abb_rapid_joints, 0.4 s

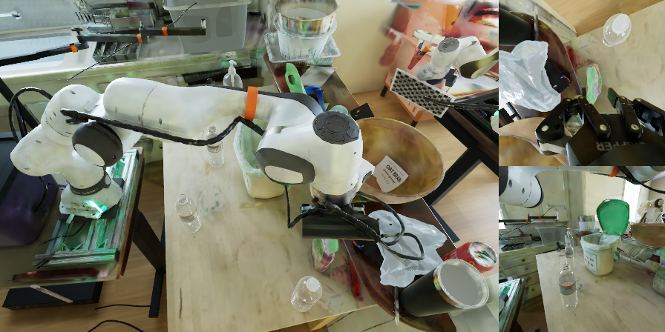R joints -25 46 2 -47 2 105 -103, 749 -321 244, 20 -5 -98, -96 19 -21, 46. Camera 528 -599 880, 4 60 -80, 100 -7 0
MoveAbsJ [-24.7,46.2,1.6,-46.8,1.7,105.0,-102.7], vmax, fine, tool0;
g_MoveTo 46.3;

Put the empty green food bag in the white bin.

MoveAbsJ [-24.8,48.1,1.9,-43.7,2.5,104.5,-103.7], vmax, fine, tool0;
g_MoveTo 46.5;
